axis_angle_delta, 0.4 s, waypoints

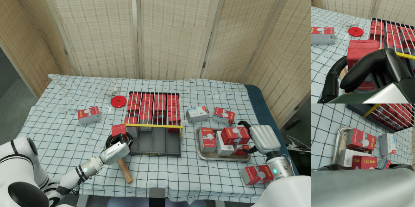R 351 -354 182, 43 45 -78, 84 13 53, 96, tips -16 72 137, -24 156 139, -30 84 91, -39 83 66, -55 82 58. L 362 158 161, 92 8 -38, 14 -98 14, 56, tips 1 85 130, 17 133 149, 20 81 84, 34 84 73, 49 86 63. Camera -44 12 827, 66 -1 -75, 1 -100 2

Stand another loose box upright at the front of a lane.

right ring: 0.0 0.0 0.0
left position: 0.5 -3.0 -2.6; rotation: 0.59 -0.50 -0.64 14.5; gripper: 4.6; thumb: 0.0 -0.1 0.1; index: 0.0 0.0 0.0
